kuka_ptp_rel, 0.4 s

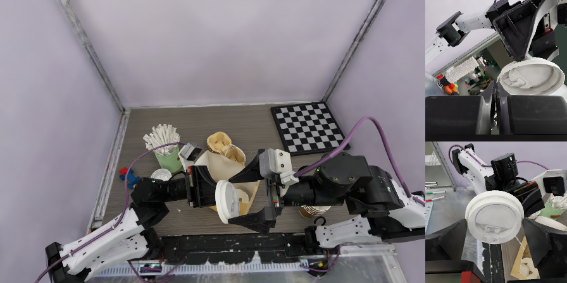R joints 86 69 106 -46 0 0, 21 14 490, 6 99 -14, 100 -6 0, 84. L joints -55 46 41 35 35 -83, 47 23 435, -5 -91 41, -39 39 83, 2. Camera -138 49 940, 56 1 -83, -2 -100 -3

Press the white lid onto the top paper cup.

R: PTP_REL {A1 0.02, A2 0.03, A3 0.01, A4 0.27, A5 0.16, A6 0.02}
R: GRIP(84.5)
L: PTP_REL {A1 -0.36, A2 -0.06, A3 0.01, A4 -0.20, A5 -0.31, A6 0.22}
L: GRIP(0.8)
